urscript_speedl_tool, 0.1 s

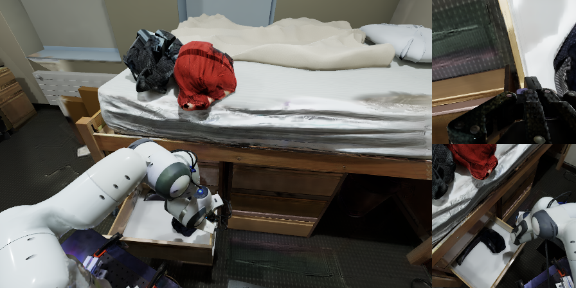R -37 1064 613, 8 99 15, -93 2 35, 1. Camera 403, 0 64 77, 100 0 0

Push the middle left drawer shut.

speedl(in_tool([0.138, 0.060, -0.012, -0.07, 0.18, -0.25]), a=5)
rq_move(252)
